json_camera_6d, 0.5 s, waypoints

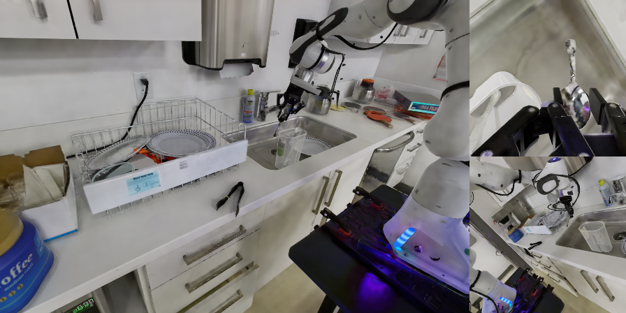R 226 -189 1074, -39 87 31, -92 -37 -13, 34. Camera 532, 7 -86 -51
{"arm": {"position": [0.226, -0.189, 1.074], "rotation": [-0.002, 0.336, -0.942, -0.922, -0.366, -0.129], "gripper": 0.034}}

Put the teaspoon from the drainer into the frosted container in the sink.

{"arm": {"position": [0.306, -0.247, 1.114], "rotation": [0.521, 0.653, -0.550, -0.825, 0.221, -0.520], "gripper": 0.000}}
